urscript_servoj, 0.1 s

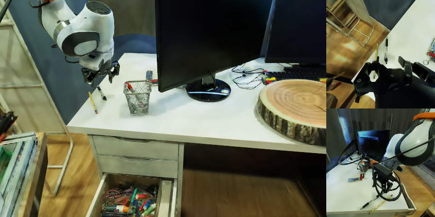R joints 23 37 35 -131 22 178 103, 514 -280 75, 41 11 -91, 25 -97 0, 72. Camera -317 -314 492, 79 -21 -57, -27 -96 -1
servoj([0.3961, 0.6437, 0.6147, -2.2860, 0.3881, 3.1022, 1.8013])
rq_move(47)

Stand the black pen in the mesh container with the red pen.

servoj([0.4179, 0.6640, 0.6016, -2.2768, 0.4060, 3.1365, 1.8260])
